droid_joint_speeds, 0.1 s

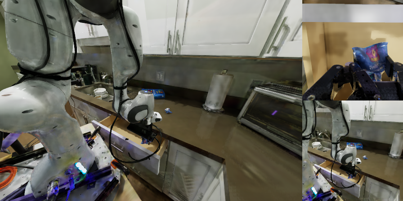R joints -19 21 0 -159 -20 180 -14, 339 -91 -69, -1 0 -100, -27 96 1, 43. Camera 50 -421 448, 63 63 -45, 71 -70 1

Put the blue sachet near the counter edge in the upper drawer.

[0.18, 0.45, -0.19, 0.17, -0.04, 0.30, 0.06, 0.97]
